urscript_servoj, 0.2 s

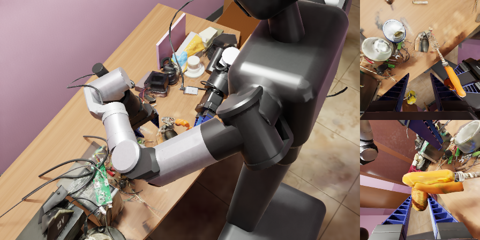R joints 1 -24 28 -108 -87 59 -113, 189 70 187, 5 96 -28, 48 -27 -83, 41. L joints -52 43 -42 -85 80 93 83, 332 127 180, -24 -28 -93, -55 -75 37, 59. Camera -73 654 1218, 27 -49 -83, -88 -48 0
servoj([0.0223, -0.4229, 0.4944, -1.8801, -1.5132, 1.0351, -1.9745]) # right
rq_move(153) # right
servoj([-0.9141, 0.7508, -0.7263, -1.4774, 1.3981, 1.6294, 1.4569]) # left
rq_move(109) # left

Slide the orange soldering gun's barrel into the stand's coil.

servoj([-0.0214, -0.4086, 0.4698, -1.7679, -1.5646, 1.0573, -2.0483]) # right
rq_move(255) # right
rq_move(107) # left
